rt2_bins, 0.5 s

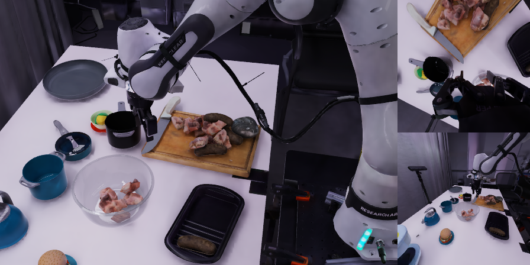R 599 -177 152, 2 -2 -100, -64 77 -3, 71. Camera 260 712 970, 15 -74 -66, -98 -20 0

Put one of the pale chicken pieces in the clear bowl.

0 118 70 132 128 127 95 50
